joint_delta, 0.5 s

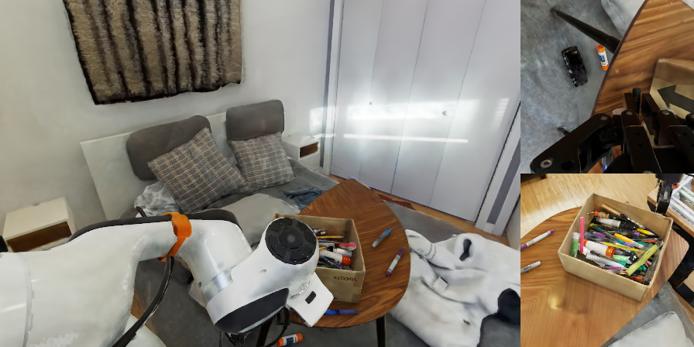R joints -1 -52 -42 -173 -9 141 30, 311 -111 39, 35 27 -90, 74 51 44, 8. Camera -60 -333 586, 73 52 -45, 57 -82 -3

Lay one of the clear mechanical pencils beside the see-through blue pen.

R509518470481484550487492
